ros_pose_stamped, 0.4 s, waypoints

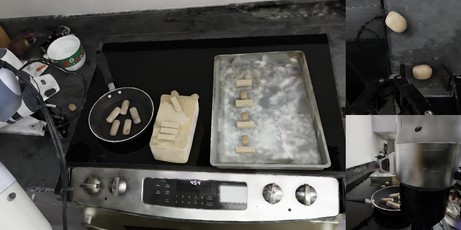R 522 392 12, 0 -1 -100, 6 100 -1, 54. Camera -4 -208 872, 56 22 -80, 14 -98 -17
pose: {position: {x: 0.5224, y: 0.3919, z: 0.0117}, orientation: {x: -0.030, y: -1.000, z: 0.005, w: 0.002}}
gripper: {position: 0.0537}

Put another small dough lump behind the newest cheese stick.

pose: {position: {x: 0.5245, y: 0.3935, z: 0.0109}, orientation: {x: -0.031, y: -1.000, z: 0.003, w: 0.001}}
gripper: {position: 0.0143}
